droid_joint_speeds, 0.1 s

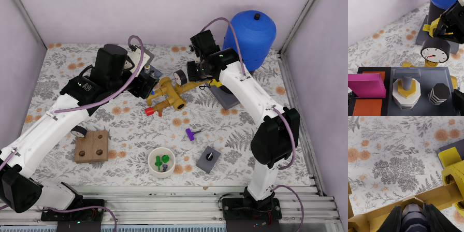R joints 27 106 102 -53 8 14, 432 -116 222, 54 11 -83, 18 -98 -1, 20. L joints -34 81 81 -33 4 6, 348 57 319, 66 -52 -54, -64 -77 -5, 80. Camera -161 4 956, 49 -4 -87, -1 -100 4

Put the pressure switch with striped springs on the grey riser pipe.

[0.00, 0.01, 0.02, -0.01, 0.00, 0.00, 1.00, 0.00, -0.01, 0.00, -0.01, 0.00, 0.00, 0.58]
